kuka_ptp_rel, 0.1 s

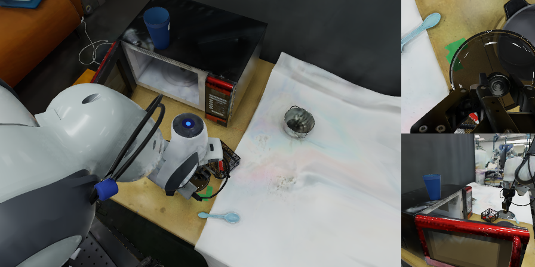R joints -18 31 10 -135 -16 166 3, 490 -48 129, 1 1 -100, -1 100 1, 31. Camera 288 -253 966, 36 30 -89, 64 -77 0

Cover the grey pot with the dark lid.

PTP_REL {A1 1.00, A2 -0.24, A3 -0.24, A4 -0.66, A5 -0.02, A6 0.45, A7 0.84}
GRIP(0.0)
